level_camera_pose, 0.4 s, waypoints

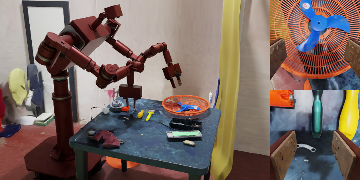R -26 756 1772, 2 100 7, 96 0 -28, 39. L 291 663 1920, 33 90 -30, -67 0 -74, 66. Camera 830, 0 34 94, 100 0 0
R493689693502600507596500472039 L573666730533590470433500426066

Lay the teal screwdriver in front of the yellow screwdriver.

R490673680502600507596500471050 L573666730533590471433500426065
